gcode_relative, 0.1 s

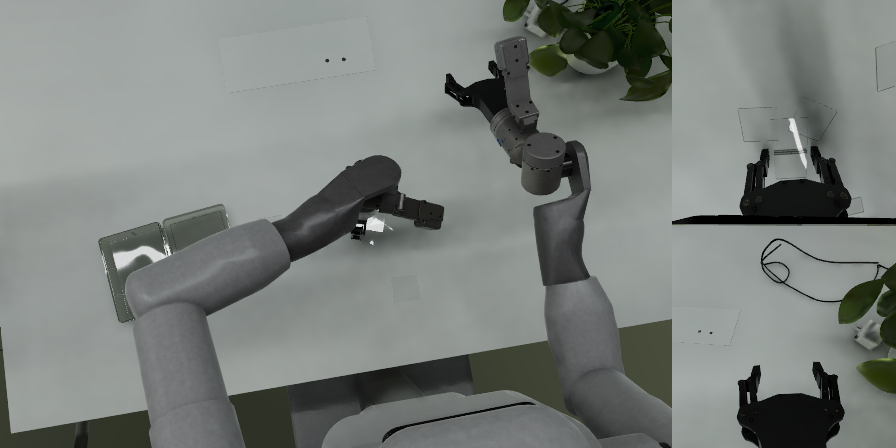R 574 -217 114, 81 13 -58, 14 -99 -2, 72. L 373 11 19, 0 0 -100, -95 31 0, 57. Camera 220 83 1131, 13 -2 -99, -16 -99 0

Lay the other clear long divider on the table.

T2 G91 G1 X0.1 Y0.2 Z-0.7 A0.0 B0.0 C0.0 S58.2
